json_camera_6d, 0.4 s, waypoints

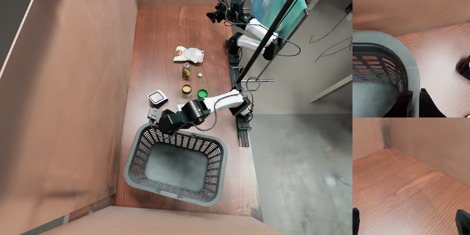R 244 -719 1155, -69 -54 48, 69 -68 25, 88. L -86 25 796, -67 7 74, 24 -92 31, 4. Camera 1072, -1 -35 -94
{"right": {"position": [0.244, -0.719, 1.155], "rotation": [-0.192, -0.505, -0.842, 0.693, -0.677, 0.248], "gripper": 0.088}, "left": {"position": [-0.086, 0.025, 0.796], "rotation": [-0.700, -0.386, -0.601, 0.240, -0.920, 0.311], "gripper": 0.004}}

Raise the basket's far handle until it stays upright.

{"right": {"position": [0.244, -0.719, 1.155], "rotation": [-0.194, -0.506, -0.841, 0.692, -0.677, 0.248], "gripper": 0.088}, "left": {"position": [-0.087, 0.027, 0.799], "rotation": [-0.703, -0.385, -0.597, 0.241, -0.920, 0.309], "gripper": 0.004}}
